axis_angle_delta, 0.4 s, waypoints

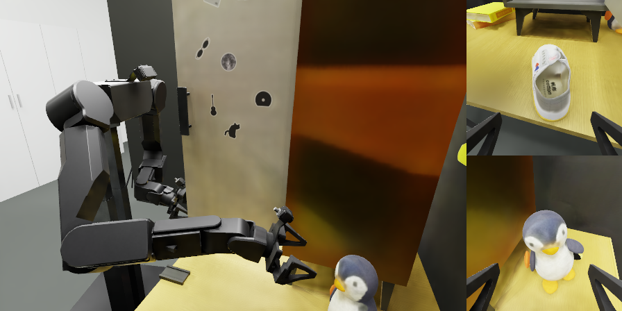R 716 -320 225, 95 8 -31, 8 -100 0, 99. L 334 37 100, 93 0 -38, 0 -100 -1, 99. Base. Camera 616 -819 653, -13 93 -34, 99 14 0

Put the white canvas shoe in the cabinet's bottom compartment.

right position: 1.4 -0.1 -0.7; rotation: 0.13 0.71 -0.69 0.3; gripper: 10.0
left position: 0.1 -0.2 -1.9; rotation: 0.94 -0.33 0.03 0.7; gripper: 10.0
